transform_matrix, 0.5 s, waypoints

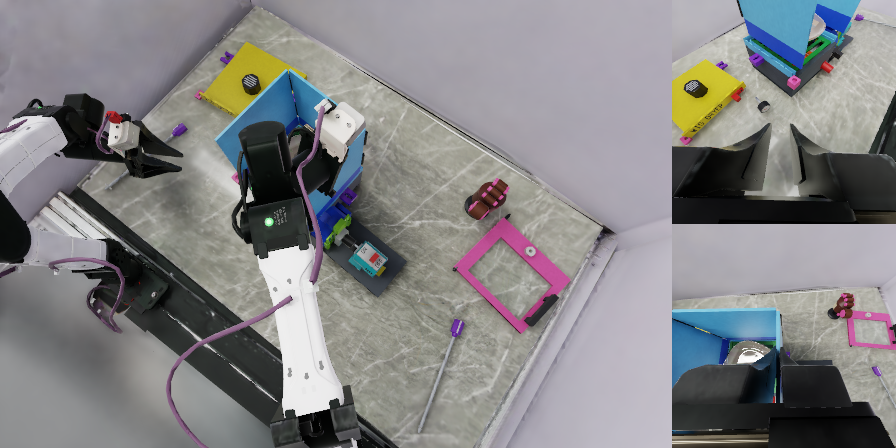R 430 3 294, 90 -8 -42, -8 -100 1, 5. L 269 334 136, 58 -75 -31, -79 -61 0, 30. Camera 201 -149 883, 20 15 -97, 58 -81 0
right matrix: 0.418 -0.084 0.904 0.430 -0.027 -0.996 -0.080 0.003 0.908 0.009 -0.419 0.294; gripper: 0.005
left matrix: 0.185 -0.793 0.580 0.269 -0.248 -0.609 -0.754 0.334 0.951 -0.004 -0.309 0.136; gripper: 0.030

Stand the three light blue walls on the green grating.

right matrix: 0.393 -0.084 0.915 0.429 -0.034 -0.996 -0.077 0.007 0.919 -0.001 -0.395 0.292; gripper: 0.000
left matrix: 0.183 -0.793 0.581 0.269 -0.249 -0.609 -0.753 0.334 0.951 -0.006 -0.309 0.136
